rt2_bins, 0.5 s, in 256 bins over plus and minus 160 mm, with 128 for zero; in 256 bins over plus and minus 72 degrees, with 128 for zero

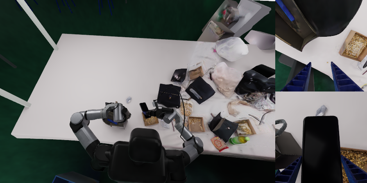R 415 -58 163, 38 66 -65, 40 -75 -53, 80. L 301 121 226, 12 -10 -99, 63 -76 15, 43. Camera 18 12 1338, 46 2 -89, 7 -100 1

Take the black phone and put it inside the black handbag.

0 88 114 144 144 142 112 119 170 60 139 88 103 101 145
